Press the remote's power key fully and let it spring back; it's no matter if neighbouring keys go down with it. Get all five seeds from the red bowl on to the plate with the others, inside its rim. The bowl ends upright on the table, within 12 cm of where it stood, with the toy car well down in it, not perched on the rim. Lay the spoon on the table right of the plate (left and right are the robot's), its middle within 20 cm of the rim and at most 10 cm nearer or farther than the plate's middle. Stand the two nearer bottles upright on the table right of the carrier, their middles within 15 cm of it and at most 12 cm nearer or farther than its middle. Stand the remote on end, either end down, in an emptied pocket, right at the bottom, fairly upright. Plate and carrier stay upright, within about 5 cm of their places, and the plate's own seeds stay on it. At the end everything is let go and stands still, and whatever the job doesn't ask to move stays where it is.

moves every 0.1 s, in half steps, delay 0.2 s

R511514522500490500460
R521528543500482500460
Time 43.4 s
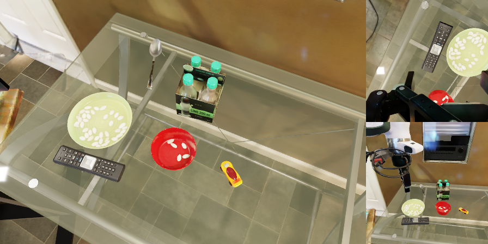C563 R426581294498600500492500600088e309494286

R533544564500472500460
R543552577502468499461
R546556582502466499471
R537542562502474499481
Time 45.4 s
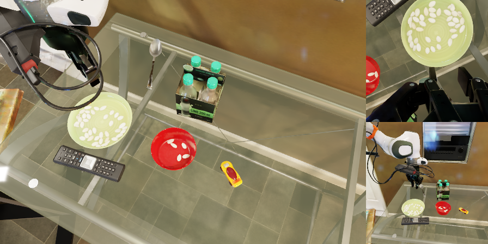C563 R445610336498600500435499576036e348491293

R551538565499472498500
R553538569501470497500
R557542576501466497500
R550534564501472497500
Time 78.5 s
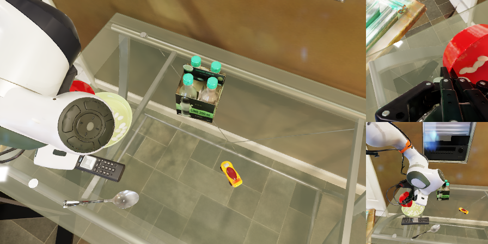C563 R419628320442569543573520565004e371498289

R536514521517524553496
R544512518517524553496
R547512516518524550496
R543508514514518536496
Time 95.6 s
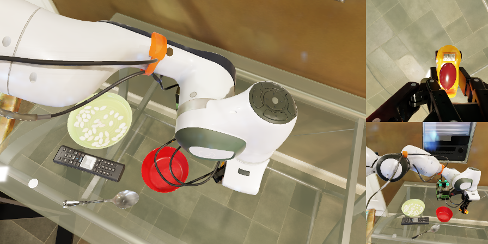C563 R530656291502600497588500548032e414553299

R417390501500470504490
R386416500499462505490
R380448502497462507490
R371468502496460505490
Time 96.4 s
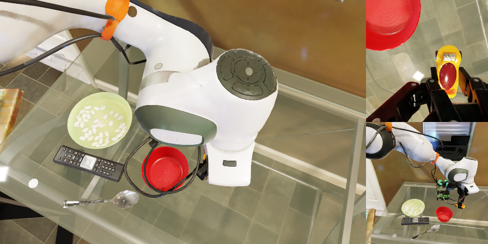C563 R516639292503600499572498569032e403528300

R383470495497460499490
R389476497497462499490
R400480497497464499490
R412486497497468499490
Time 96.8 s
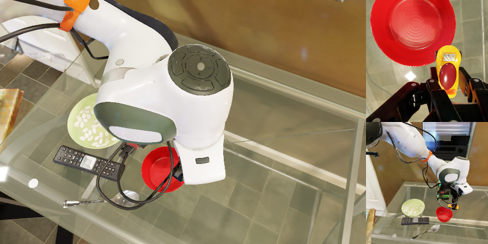C563 R503638292502600499558499582032e395518299

R424488494496472498490
R442488493496478498490
R454494493496480498490
R463498492496480498490
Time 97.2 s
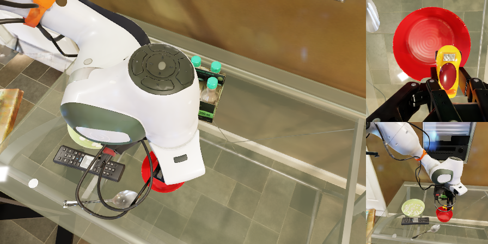C563 R493638293502600500546499589032e390511298

R468502493496482498490
R472504491496482498490
R473504490496482498490
R472504489497482499490
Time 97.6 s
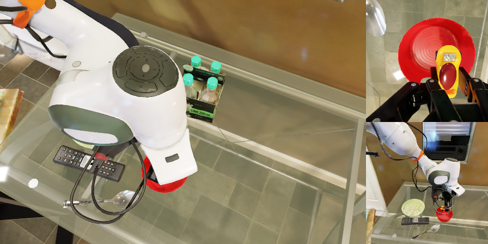C563 R490639293503600500539498592032e388510297

R477498488497486499490
R481494488497490499490
R486490488496494498490
R487488487496494498490
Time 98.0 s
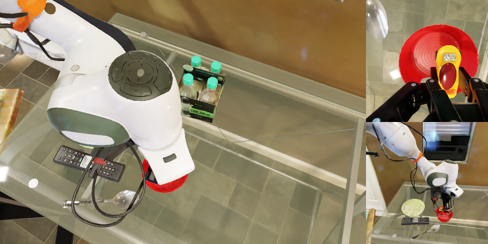C563 R488641294502600500534499594032e388510297

R487488487496496498490
R487488487
R487488489
R490490492
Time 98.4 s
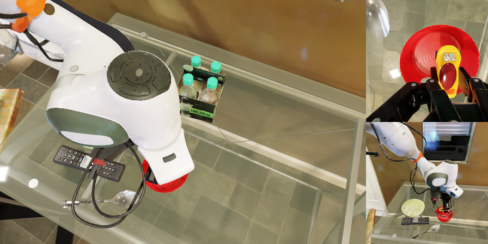C563 R488641293503600500532499595032e387509297

R492494495
hold
hold
R504504500
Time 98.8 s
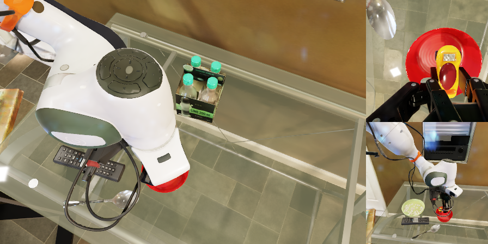C563 R486639292503600499531500595032e386508297

R504504500
R504504500
R504504500
R504504500
R504504500
R504504500
R504504500
R504524500
R506544499
R505542501
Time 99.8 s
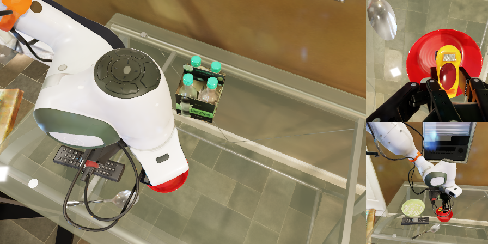C563 R486640292503600499531500595032e386508297

R505548501
R508546505
R509542507
R509536507
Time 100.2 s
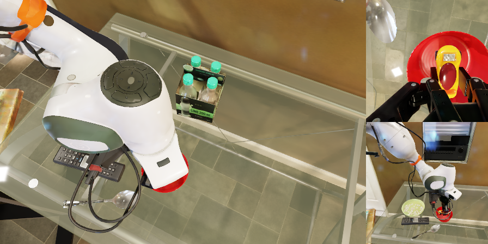C563 R485646291503600497531501595032e388510297

R510526508
R510520508
R510518508
R510518508
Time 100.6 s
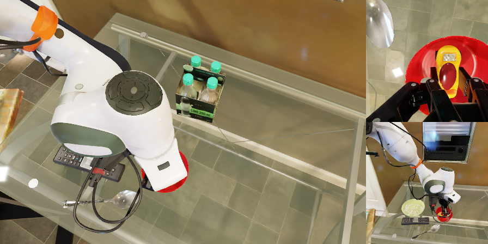C563 R485651291503600497531502595032e391512298

R510520508
R507522508
R510518508
R510512508
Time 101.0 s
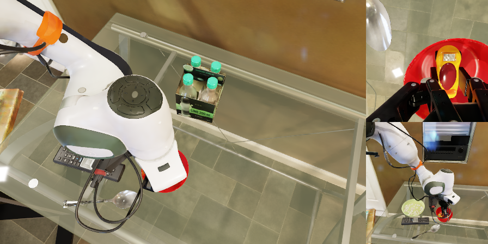C563 R485653291503600497531502595032e392514298

R510506508
R510502508
R510500508
R508500505
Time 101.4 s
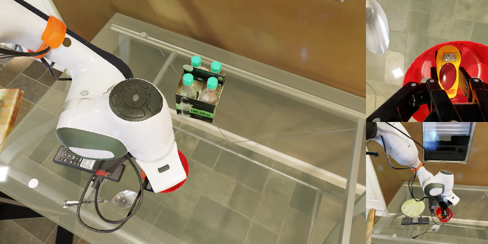C563 R485655291503600497531502595032e393515298

R504502502
hold
hold
hold
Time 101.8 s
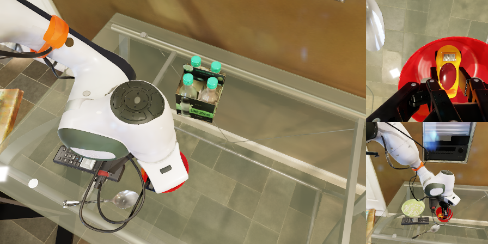C563 R486655292504600499532500595032e393515298

hold
hold
hold
R498498501501500502514
R498498501501500502509
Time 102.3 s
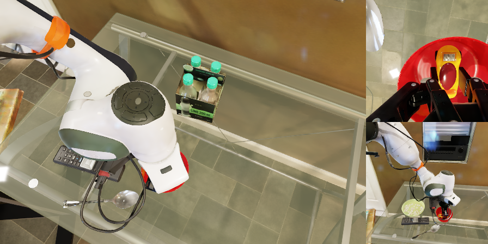C563 R486655292504600499531500595032e393515298

R498498501501500502509
hold
hold
hold
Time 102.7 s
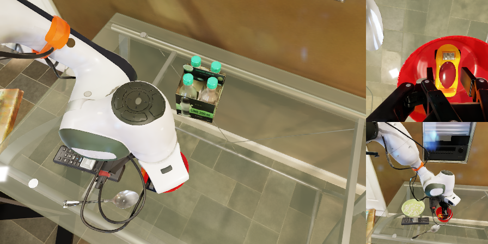C563 R486655292504600499531500595042e393515298

hold
hold
hold
hold
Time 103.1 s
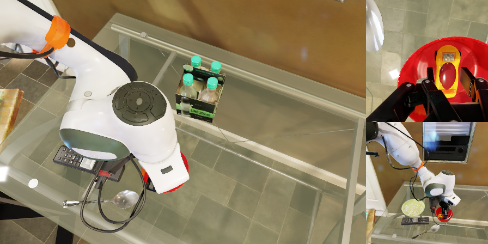C563 R486655292503600499531500595041e393515298

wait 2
R500472500
R500444500
R501402506499494498500
R500368512499488498500
R502364527498474497500
